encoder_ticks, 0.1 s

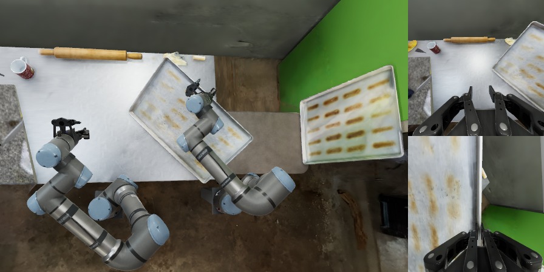R joints -50 -93 -97 -77 58 -7, 577 -223 306, 38 -38 -84, 61 -58 54, 10. L joints -46 -54 -110 -87 71 40, 372 404 418, 45 -2 -89, 0 -100 2, 46. Camera 158 5 1632, 15 -14 -98, -2 -99 14
1483,985,946,1171,2706,1969,10,1529,1436,791,1063,2853,2506,46

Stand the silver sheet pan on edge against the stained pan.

1490,1015,935,1142,2668,2005,0,1529,1436,791,1063,2853,2506,46
